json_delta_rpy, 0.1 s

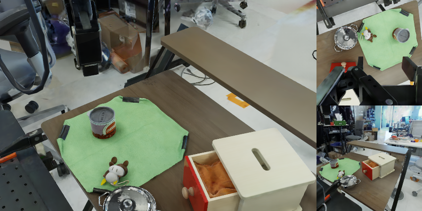R 422 -21 359, 5 17 -98, 28 94 18, 65. Camera 271 -428 614, 43 63 -64, 83 -56 0

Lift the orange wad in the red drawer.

{"arm": {"position": {"x": 5.1, "y": -4.1, "z": -8.4}, "rotation": {"roll": -0.7, "pitch": -0.7, "yaw": -0.3}, "grip": 0.71}}
